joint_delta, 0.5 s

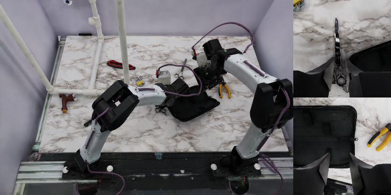R joints 15 101 79 -53 -2 -11, 338 -209 108, 23 12 -97, 44 -90 0, 43. L joints -53 121 79 -25 -34 -53, 328 -12 18, 64 8 -76, 12 -99 0, 25. Camera -193 82 942, 50 -2 -86, -2 -100 1

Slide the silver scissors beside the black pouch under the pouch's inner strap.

R500500500500500500499 L499500501504498501480
